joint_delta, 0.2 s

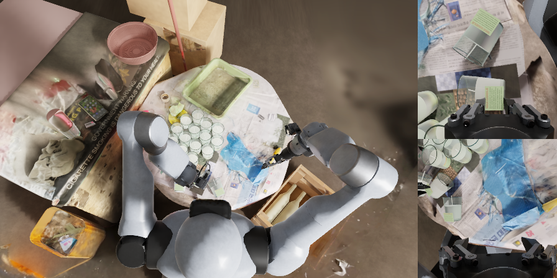R joints 88 64 -160 106 120 -31 -47, 365 -268 228, -10 36 -93, 43 -82 -36, 89. L joints 116 90 -51 -125 -72 17 -7, 325 70 72, 17 -10 -98, -86 48 -20, 31. Camera -41 9 1347, 43 0 -91, 4 -100 2

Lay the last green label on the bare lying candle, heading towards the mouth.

R500500500500500500500501 L500501500500500500500496
